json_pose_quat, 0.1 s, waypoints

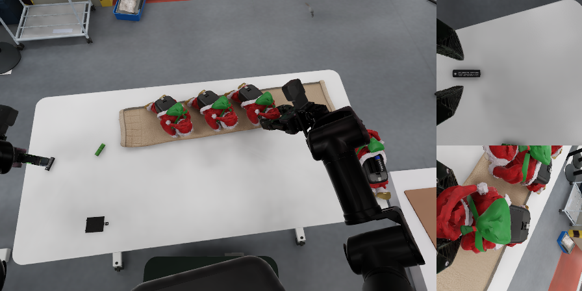R 641 -197 79, 52 43 -74, 64 -77 0, 48. L 491 553 60, 27 -6 -96, -23 -97 0, 39. Camera 152 -10 922, 41 -2 -91, -1 -100 1
{"right": {"position": [0.641, -0.197, 0.079], "rotation": [0.123, -0.875, -0.320, -0.342], "gripper": 0.048}, "left": {"position": [0.491, 0.553, 0.060], "rotation": [0.014, 0.984, -0.114, 0.137], "gripper": 0.039}}

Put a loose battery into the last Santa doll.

{"right": {"position": [0.640, -0.196, 0.073], "gripper": 0.073}, "left": {"rotation": [0.015, 0.984, -0.112, 0.139]}}
